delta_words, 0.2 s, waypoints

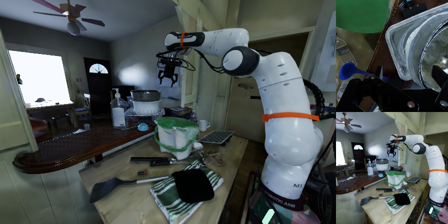R -15 45 894, -20 98 6, -94 -21 27, 88. Camera 325, 0 27 96, 100 -2 0

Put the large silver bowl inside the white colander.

R left 1 up 1 away 1 tipaway 0 open 1
